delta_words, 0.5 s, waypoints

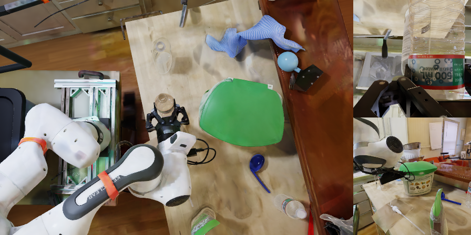R -40 941 126, -12 52 85, -98 7 -18, 63. Camera 1139, 0 100 8, 100 0 0

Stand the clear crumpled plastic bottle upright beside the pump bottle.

R left 10 down 40 away 62 tipaway 9 cw 6 tipleft 5 close 40
